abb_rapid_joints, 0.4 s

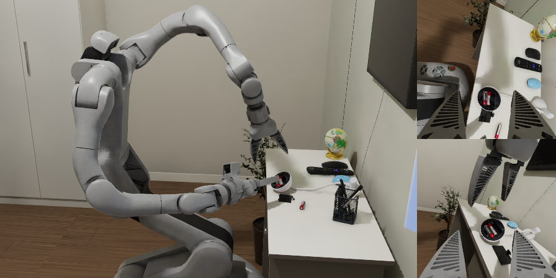R joints -89 -25 -19 -98 -3 11 33, 280 44 69, 57 81 -17, 79 -47 39, 118. L joints -41 0 139 -89 87 -58 16, 310 127 136, 27 27 -92, 94 14 32, 118. Base. Camera 206 -1561 817, -8 94 -34, 100 8 0
T_ROB_R: MoveAbsJ [-89.5,-25.4,-18.6,-97.6,-2.7,11.0,33.1], vmax, fine, tool0;
T_ROB_R: g_MoveTo 118.4;
T_ROB_L: MoveAbsJ [-41.4,0.3,139.3,-89.3,86.6,-58.1,15.8], vmax, fine, tool0;
T_ROB_L: g_MoveTo 118.2;
Set_base [0.0,0.0,0.0];

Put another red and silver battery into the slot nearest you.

T_ROB_R: g_MoveTo 119.7;
T_ROB_L: g_MoveTo 120.0;
Set_base [-2.1,1.1,0.0];
